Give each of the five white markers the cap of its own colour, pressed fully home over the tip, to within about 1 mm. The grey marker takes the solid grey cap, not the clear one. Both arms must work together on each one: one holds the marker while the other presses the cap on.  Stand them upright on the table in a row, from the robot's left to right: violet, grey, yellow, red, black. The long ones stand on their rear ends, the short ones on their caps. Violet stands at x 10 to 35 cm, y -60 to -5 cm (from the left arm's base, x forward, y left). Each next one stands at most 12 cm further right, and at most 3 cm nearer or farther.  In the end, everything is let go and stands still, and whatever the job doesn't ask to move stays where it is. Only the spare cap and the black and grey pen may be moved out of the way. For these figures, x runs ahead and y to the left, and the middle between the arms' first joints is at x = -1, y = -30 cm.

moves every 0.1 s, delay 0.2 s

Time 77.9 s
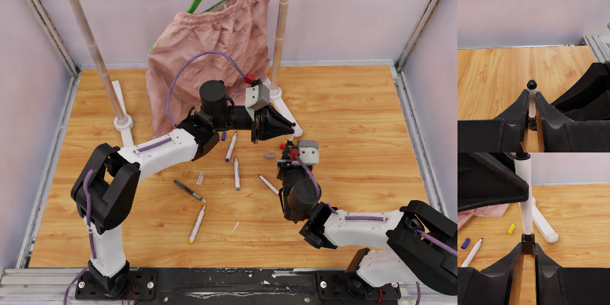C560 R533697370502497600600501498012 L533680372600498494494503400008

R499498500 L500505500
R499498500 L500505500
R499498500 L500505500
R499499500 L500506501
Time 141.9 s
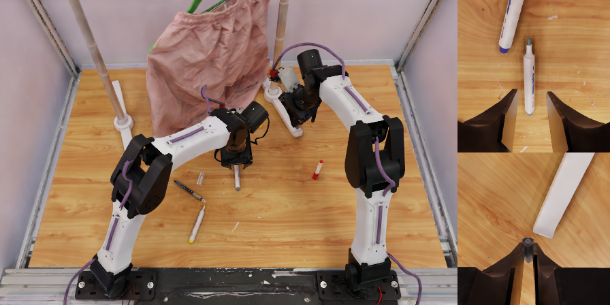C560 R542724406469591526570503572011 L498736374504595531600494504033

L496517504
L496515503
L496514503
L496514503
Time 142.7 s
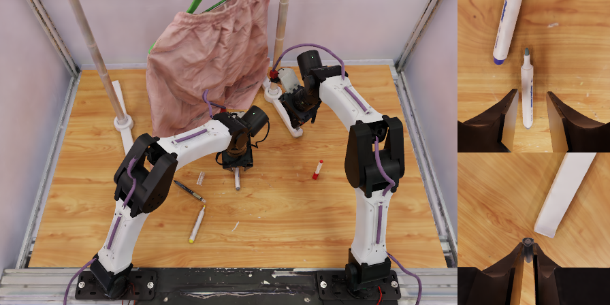C560 R542724405469592525570504572011 L499740375504595531600494504033

L495508501
L495508501
L495507500
L497504501
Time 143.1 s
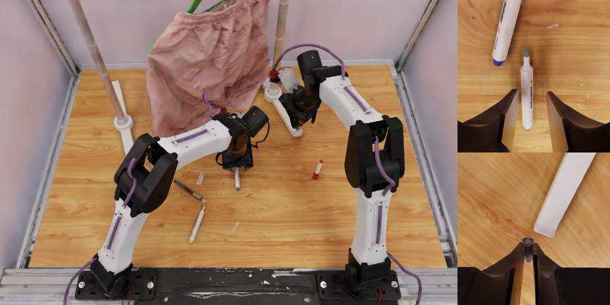C560 R542724405469592525570504572011 L499741375504595531600494504033

L498501502
L499499503
L499499502
L498499501
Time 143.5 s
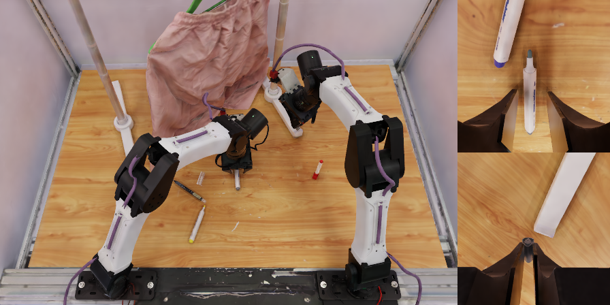C560 R542724405469592525570504572011 L498742374504595531600494504033

hold
hold
hold
hold
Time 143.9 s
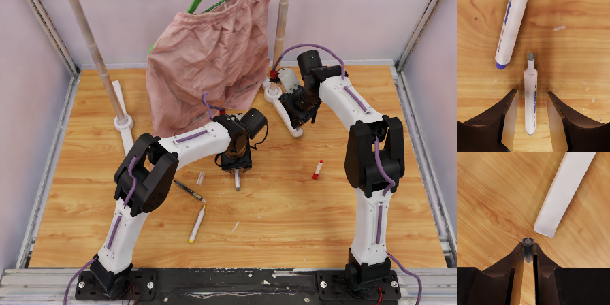C560 R542724405469592525570504572011 L498742375504595531600494505033

hold
L500499500500501500467
L500499500500501500467
L500499500500501500478
L500499500500500500489
L500500500500500500489
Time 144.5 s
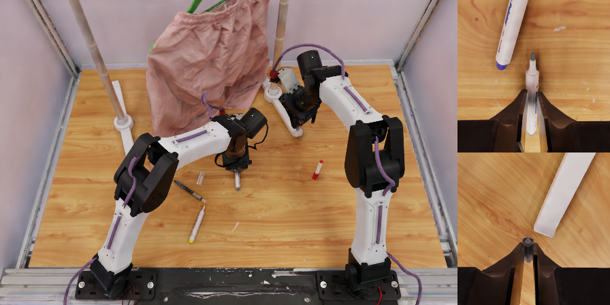C560 R542724405469592525570504572011 L498742375504595531600494505012

L500500500500500499489
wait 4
R494492495504502507490 L501488500502502499490
R489484489508503513490 L501477500505504499490
R482473485511504520490 L502472500512508498490
R475453492517505525490 L503468500519511497490
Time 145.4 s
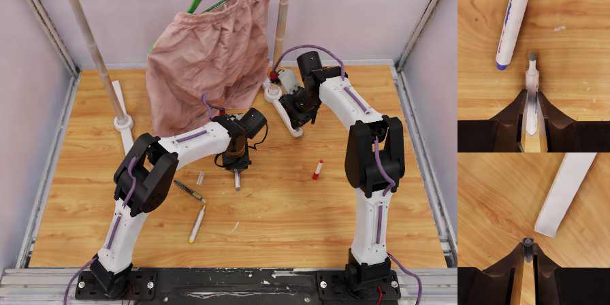C560 R542728402469592523571506570011 L498742375504595532600494504012

R469440499521504529490 L508465501525513495490
R466440498521503530490 L515464505529514493490
R466443494519501530490 L523464507530515492490
R465445492517499530490 L525465507531514492490
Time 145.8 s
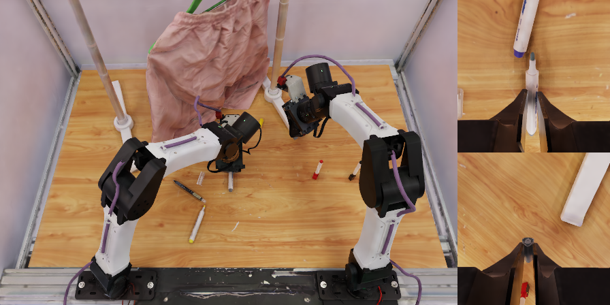C560 R538718394453581535573513567011 L494738373508590544600495493012

R472454498514498523490 L523469510525510493490
R472452497514497523490 L523467509526508493490
R471451494514496524490 L524465508527508492490
R476460492512496520490 L520469505523506493490
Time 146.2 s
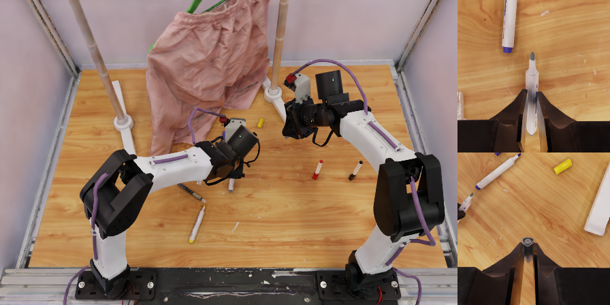C560 R532709391439566543571522567011 L496734372516578560598494480012

R474454489513494522490 L523465503525506491490
R471448489515492523490 L526461504527505490490
R468449483515489525490 L527459501531505489490
R467447481516487527490 L529456498532505488490
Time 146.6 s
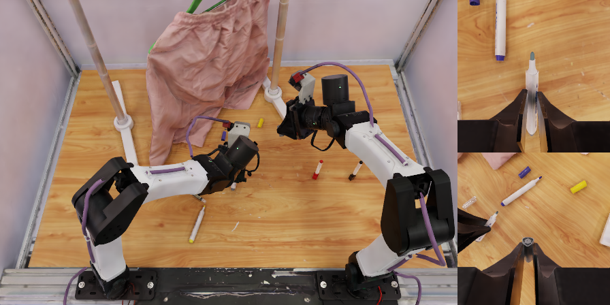C560 R528702387428552547566530569011 L498732372522566572596497473012

R468450481517484527490 L531451499534503485490
R471454481517483526490 L531447499534501483490
R475462482516482523490 L530445499533498482490
R480467484516482520490 L528447499529497482490
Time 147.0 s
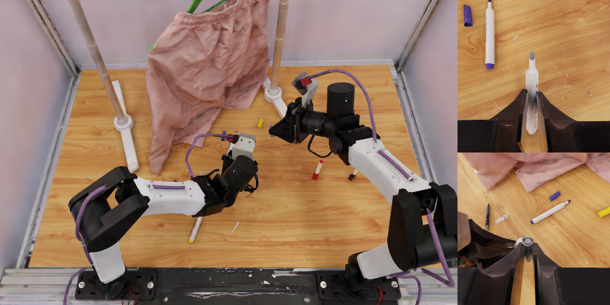C560 R521695381415531544553538576011 L503728369530545584594501466012

R484471486516483517490 L523454499524496483490
R489477491513487512490 L516469500517497488490
R492487494510490508490 L512477498513497490490
R494494495508493505490 L512480497511497491490
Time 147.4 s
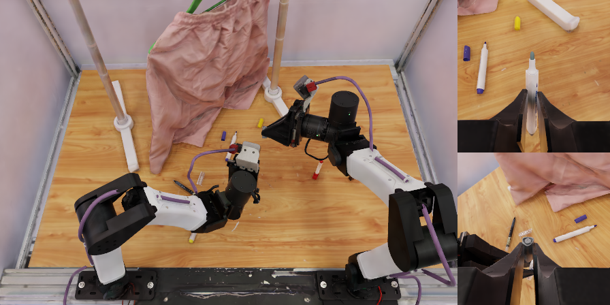C560 R517690377407512534536538585011 L509718369532520592594498467012

R496499495507494504490 L513481494510498491490
R497502495505495504490 L513483493509498491490
R498503496505495504490 L513483493508499491490
R498503496505495503490 L512484493508499492490
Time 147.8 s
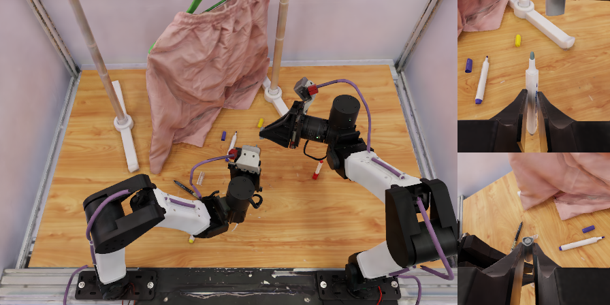C560 R516690376405508531531537588011 L511714370530511595595496470012

R498500498505496503490 L511487494506499493490
R499497499505497502490 L510490494505500495490
R499496500505497502490 L509493495503501496490
R499496500504498501490 L509494495502502497490
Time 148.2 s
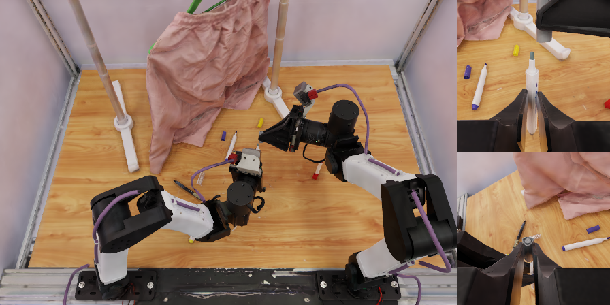C560 R515692375404505528528536589011 L512712369528504596596493472012

R499498500503498501490 L510496495502502497490
L510497494501502498490
L509497495501502498490
L507496497
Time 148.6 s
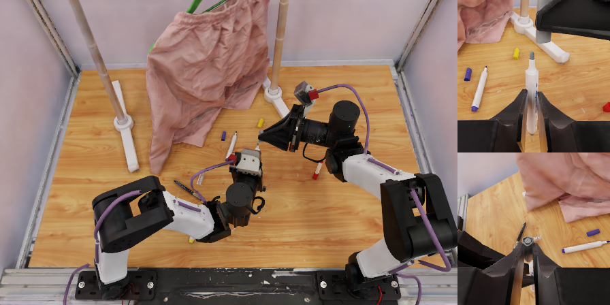C560 R515691375404504527527535590011 L512711369528502596596493472012

L504495500
L503496501
L503497501
L502498501
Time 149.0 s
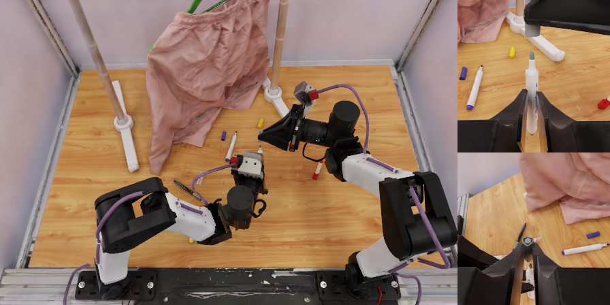C560 R515691375404503526526533591011 L513711368529502596595492471012

hold
hold
hold
R500503500
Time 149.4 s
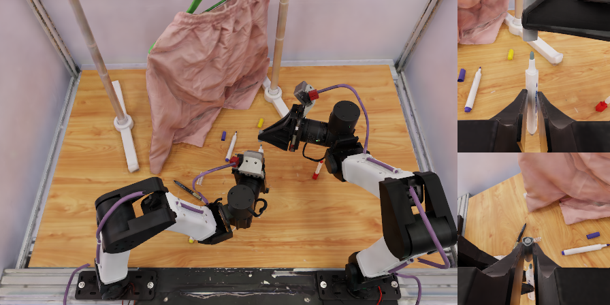C560 R515691375404503526526533591011 L514710368529501596595491471012

R500506499
R500507499
R500507499
R499504499
R499503499
R499503499
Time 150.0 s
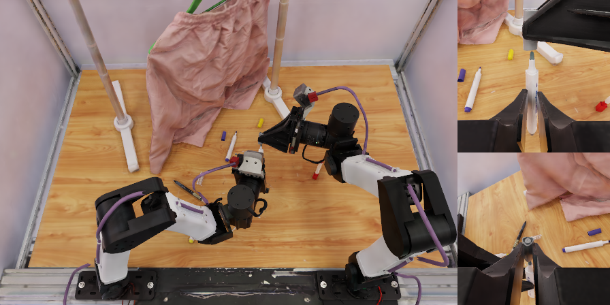C560 R515693374404503526526535590011 L514710368529501596595491471012

R499504499
R499504498
R500504498
R500502499
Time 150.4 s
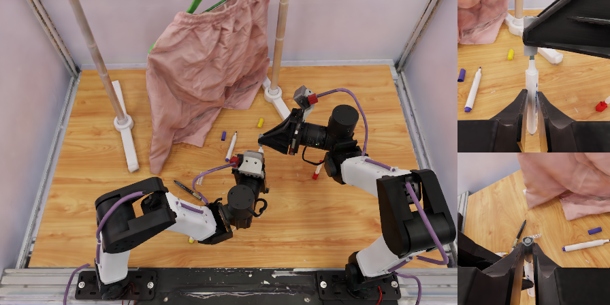C560 R515694374404503526526534590011 L514710368529501596595491471012

hold
hold
hold
hold
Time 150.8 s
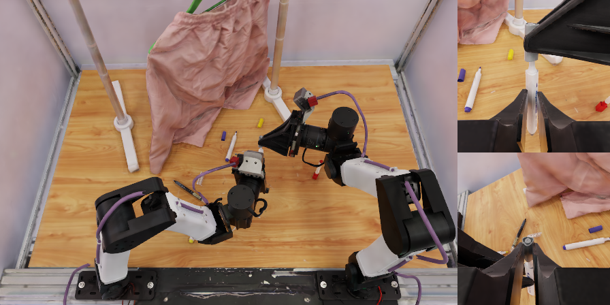C560 R515695373404503526526534590011 L514710368529501596595491471012

hold
hold
hold
R499503499500500502490
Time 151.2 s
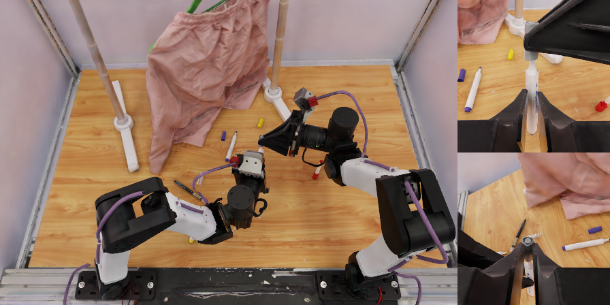C560 R515695373404503526526534591011 L514710368529501596595491471012

R499506498
R499509497
R500507497
R500506497
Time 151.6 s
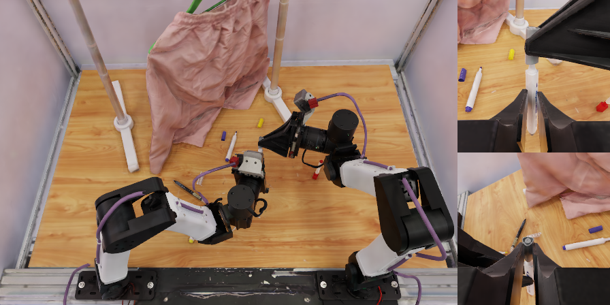C560 R515697373404502526525534590011 L514711368529501596595492471012

R499508496
R499510496
R499512495 L501498500
R499511495497500500490 L501497500
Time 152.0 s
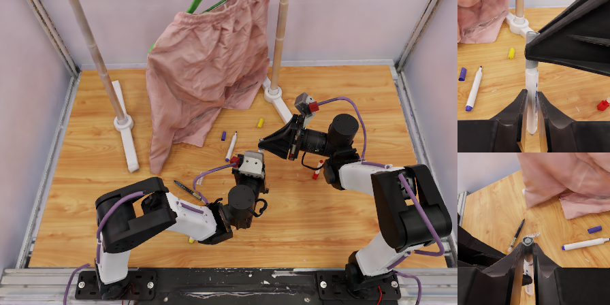C560 R515698373404500527526532591011 L514711368529502596595492471012

R499509495496500500490 L501496500
R498508495496499500490 L500495500
R498508496495499499490 L500495501
R498508496496498499490 L500495501
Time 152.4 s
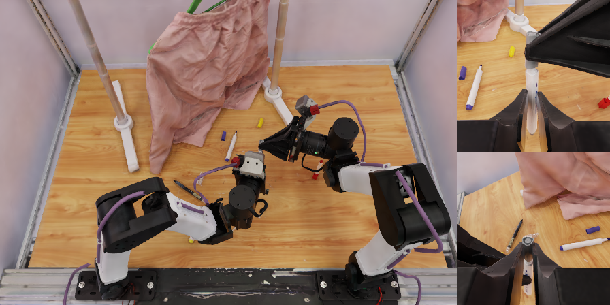C560 R516698372404499528527531591011 L514712368529503596595493471012

R498508496496498499490 L500495500
R498508496496498499490 L501495500
R498508496496498499490 L501495500
R498507496496498499490 L500495501
R498507496496499499490 L500495500
R498507496496499499490 L501495500
R499507496496499499490 L501495500
R499506496496499499490 L500495500
R499506496497499499490 L501495501
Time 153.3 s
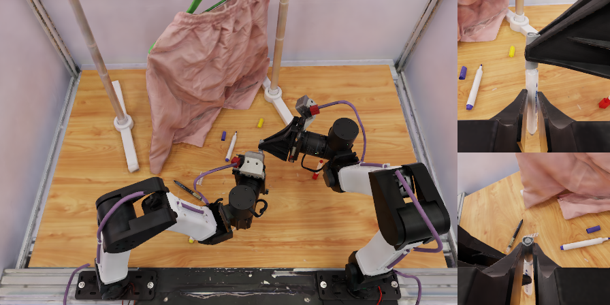C560 R515699372404499528527532591011 L514712368529503596595494471012

R499505497497499500490 L501495500
R499504497 L501495500
R499503497 L501495500
L501495501
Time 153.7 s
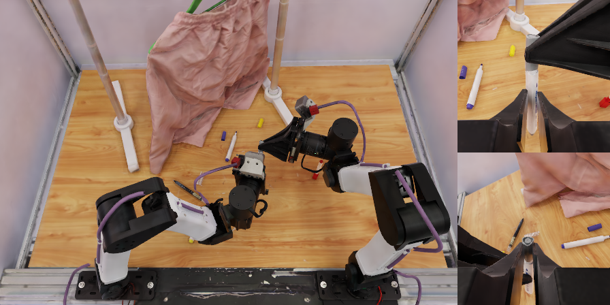C560 R515700372404501528527534590011 L514712368529503596595494471012

L501495501
R500500499500499500524 L501495501
R500500499500499500524 L502495500
R500500499500499500522 L502495500
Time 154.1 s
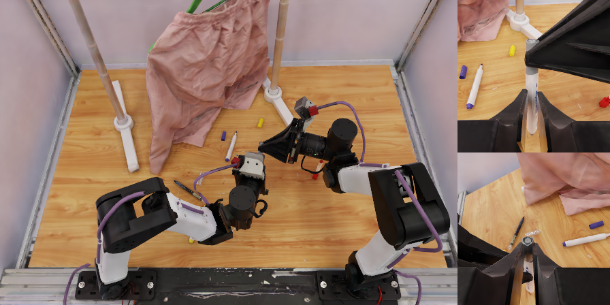C560 R515700372404501528527534590012 L514712368529503596595493471012

R501489505505501501500 L500505499499500503490
R501488505506501501500 L500505499499501503490
R501488505506501501500 L501504499499501503490
R501488505506501501500 L500504500
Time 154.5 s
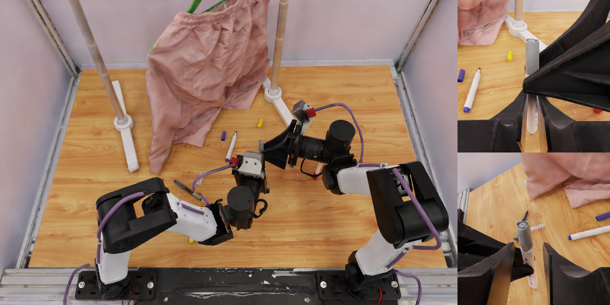C560 R515703370404503526526539589034 L514710368529500596595490471012

R501488505506501501500 L501504499
R501489505506501501500 L501504499
R510489502506501501500 L501504499
R519489500505501502500 L500504500
R530490494505502502500 L496511500494504507490
R537491489505503503500 L490519499489506513490
R532491480505503503500 L484527499483507517490
R524490474506502503500 L479535500479507520490
R517488474506502503500 L477547498475507522490
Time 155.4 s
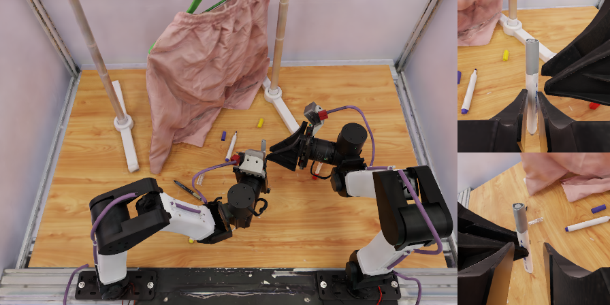C560 R524704367404502528526540588034 L514707368534504594594491466012

R515487477507502503500 L477555495472507524490
R511487488507503502500 L477555494470506523490
R509489497506504501500 L476552492470505521490
R505490502506503501500 L475550491469503520490
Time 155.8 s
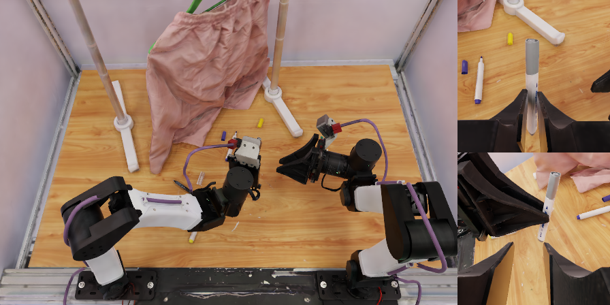C560 R528703359404500527524541588034 L510712368538527588592497461012

R505491504505504501500 L473548490469502519490
R504493505504504501500 L473547489468500518490
R504494506504504501500 L473546488468499517490
R504495506504504500500 L473548487467497517490
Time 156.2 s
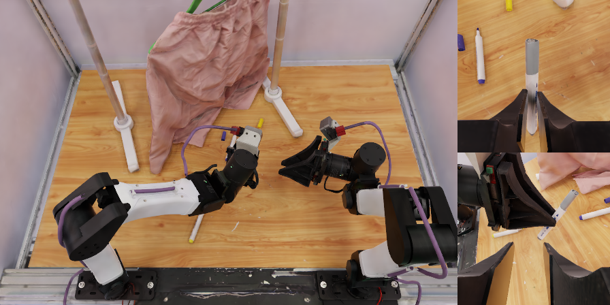C560 R528702358403499526523539589034 L506717368538551577590497458012

R504496505503504500500 L473553486467497518490
R502497504502503500500 L473557485466496519490
R501498503 L472556484466495519490
R500500502 L474552483466493518490
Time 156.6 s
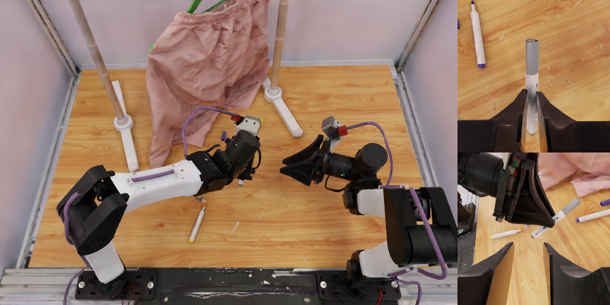C560 R529701358404498528525537590034 L504722368534570563591493459012

L475547483467492516490
L476541482473493514490
L476539482479494513490
L477537482483496512490
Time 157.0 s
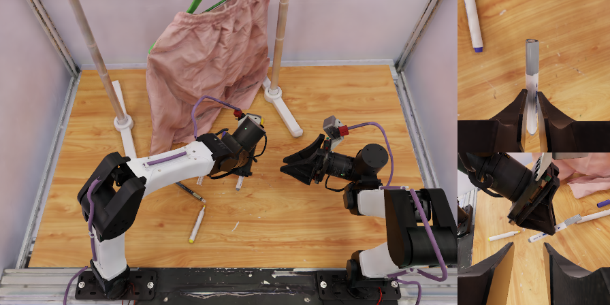C560 R529701359404497529526537589034 L503728368526585546593490466012

L480535485486496511490
L482534489488496510490
L482533491489496510490
L483532491489496510490
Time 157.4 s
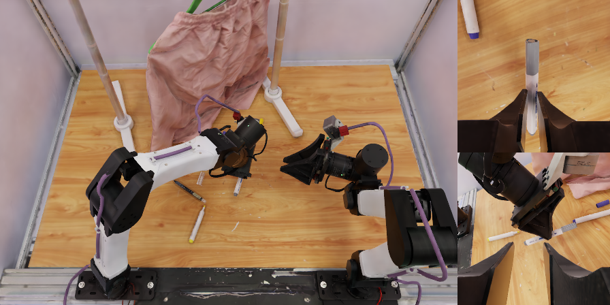C560 R529701359404497529526536589034 L501732366523590538594490468012

L483528492491496509490
L483525492492497509490
L482523491493497509490
L483523492493497509490
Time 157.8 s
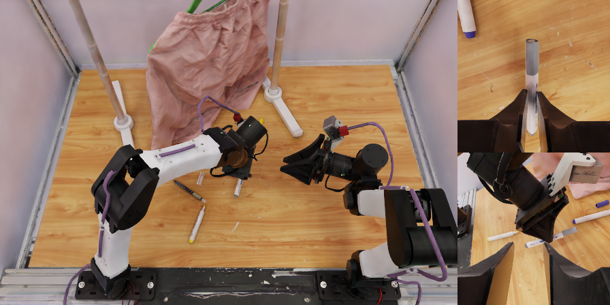C560 R529701359404497529527536589034 L501734366522591535595489469012

L483523492493497509490
L483523492493497509490
L484521492494497508490
L487514494496498506490
L492506496498499503490
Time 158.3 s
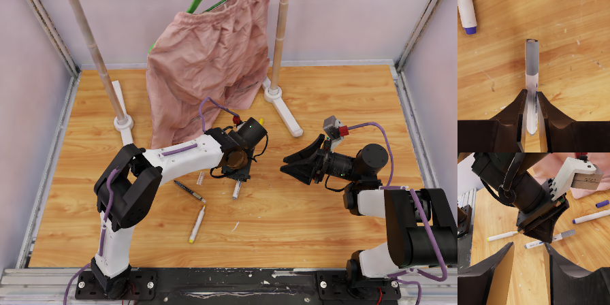C560 R529701359404497529527536589034 L499738364517594531595492471012

L496502498
L497502499
L498502499
L498502500
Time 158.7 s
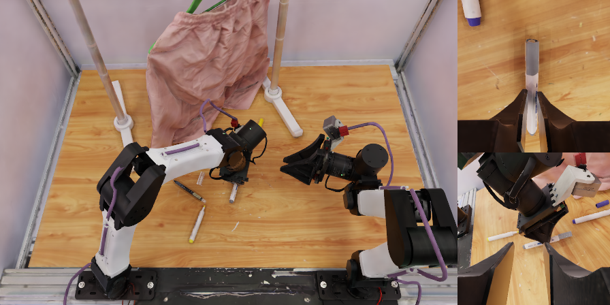C560 R529701359404497529527536589034 L498739363515594529596494472012

L498501500
hold
hold
hold
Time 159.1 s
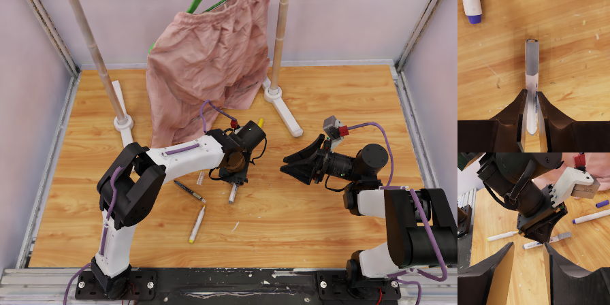C560 R529701359404497529527536589034 L497739363514595529596494472012

hold
L501502501500500498490
L501505500500501497490
L501508500499501496490
L504504501500501495490
L507501503501501495490
L508500502501501495490
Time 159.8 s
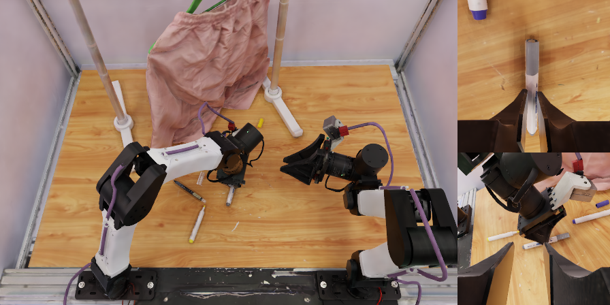C560 R529701359404497529527536589034 L495742362513595528596494473012

L507500501500502496490
L507500501500502496490
L507500501500502496490
L506500501501502496490
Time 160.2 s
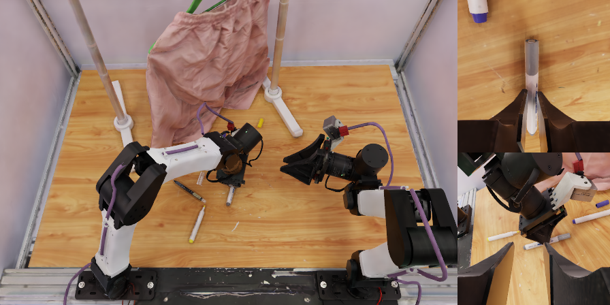C560 R529701359404497529527536589034 L495742363514595528596493473012

L506500501501502496490
L506500501501501497490
L506500501
L505500501
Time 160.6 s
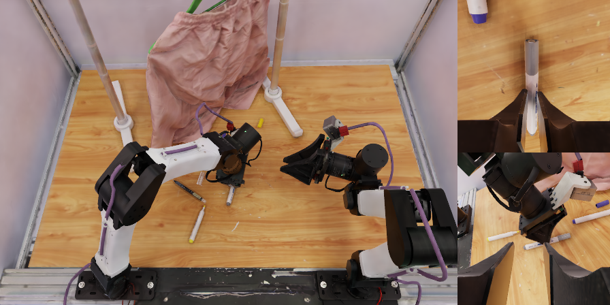C560 R529701359404497529527536589034 L495742363516595528596492473012

L504500500
hold
L499500497
L498501497
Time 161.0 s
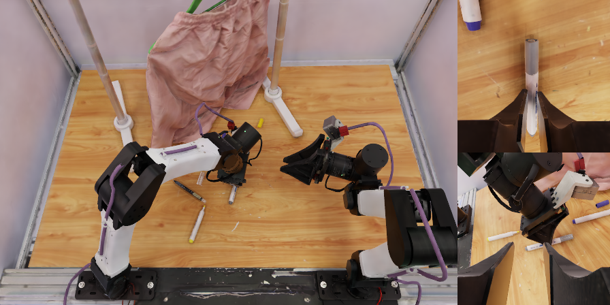C560 R529701359404497529527536589034 L497742364519594530596490473012

L497501498
L497501498
L497501498
L497501498
L498501498
L498500499
hold
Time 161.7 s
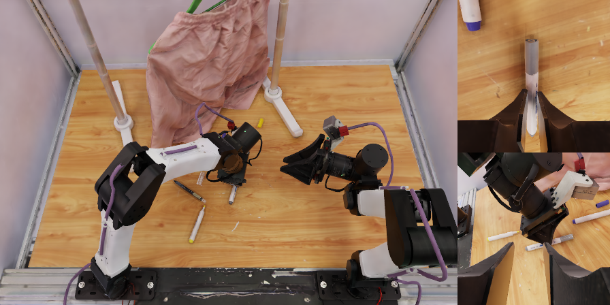C560 R529701359404497529527536589034 L497742364518594530596490473012

hold
hold
hold
L500500500499500500517
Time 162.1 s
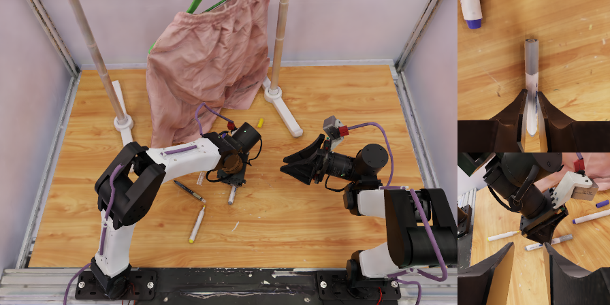C560 R529701359404497529527536589034 L497742363518594529596490473012

L501500500500500500517
L501500500500500500516
hold
L500499502
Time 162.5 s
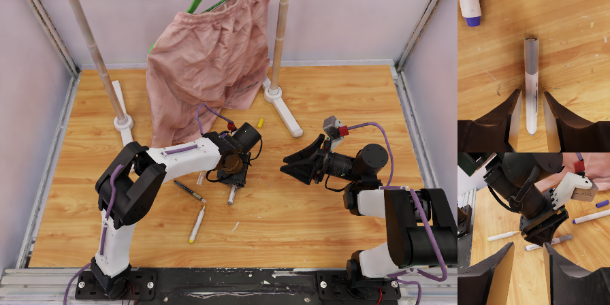C560 R529701359404497529527536589034 L496742363517594528596490473027

L500499502
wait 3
L500484499500500500500
L498468497499500500500
L499463498493500502500
L499461500487500504500
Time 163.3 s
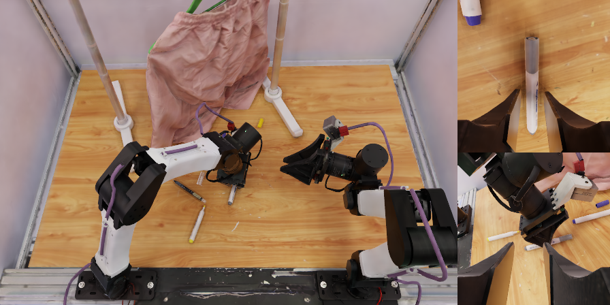C560 R529701359404497529527536589034 L496741362516595527596491473027

L500467500482500506500
L495482496476500509500
L486501488477500511505
L483509483480501509505
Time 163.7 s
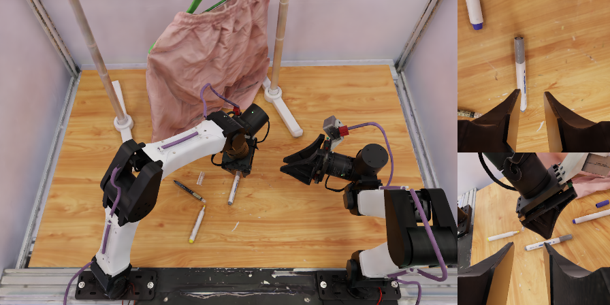C560 R529701359404497529527536589034 L501729367515597520596490474027

L485509482485502507500
L491505487488502504500
L496504493491501502500
L497503496493501500500
